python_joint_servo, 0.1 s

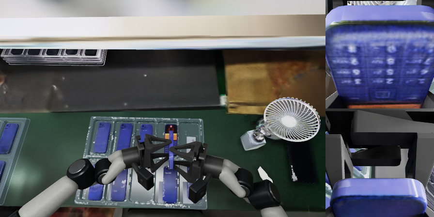R joints 12 48 -5 -128 -7 -32 -46, 396 -36 209, 26 94 -22, 61 1 79, 51. L joints -25 51 -49 -108 -14 -29 -14, 422 -19 188, 27 -94 -21, -62 -1 -79, 51. Camera 305 -25 772, 39 4 -92, 2 -100 -3
right.servo_j([0.205, 0.844, -0.081, -2.239, -0.125, -0.564, -0.799])
right.gripper.move(0.051)
left.servo_j([-0.430, 0.885, -0.858, -1.881, -0.246, -0.507, -0.248])
left.gripper.move(0.051)

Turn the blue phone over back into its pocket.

right.servo_j([0.204, 0.845, -0.079, -2.237, -0.123, -0.566, -0.799])
right.gripper.move(0.042)
left.servo_j([-0.434, 0.887, -0.861, -1.884, -0.244, -0.500, -0.254])
left.gripper.move(0.072)
